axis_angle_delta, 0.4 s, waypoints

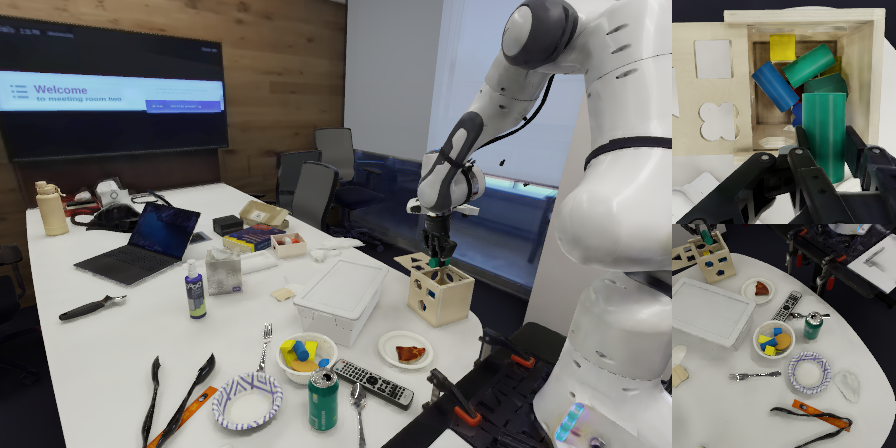R 475 -309 196, -5 -16 -99, -96 29 0, 30. Camera -35 572 662, 70 -62 -34, -66 -75 2

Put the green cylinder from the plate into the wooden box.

position: 0.8 -0.7 -0.9; rotation: -0.12 0.10 0.99 1.3; gripper: 0.0
